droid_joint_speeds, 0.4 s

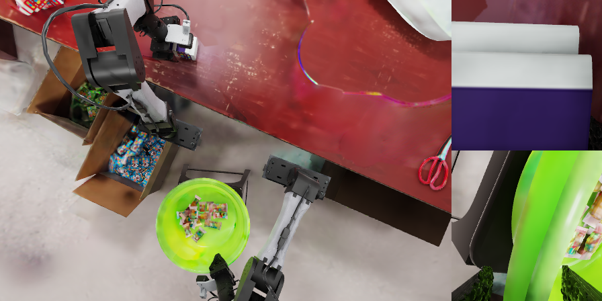R joints 172 166 122 -63 21 39, -409 -104 -150, 33 32 -89, 63 63 46, 51. L joints 26 102 57 -51 18 105, 261 297 27, 5 -33 -94, -98 -21 2, 86. Camera -13 -4 865, 2 3 -100, 36 -93 -2

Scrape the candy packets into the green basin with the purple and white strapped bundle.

[0.04, -0.11, 0.11, -0.23, -0.01, 0.04, 0.45, 0.06, -0.11, 0.20, -0.33, 0.00, 0.07, 0.08]
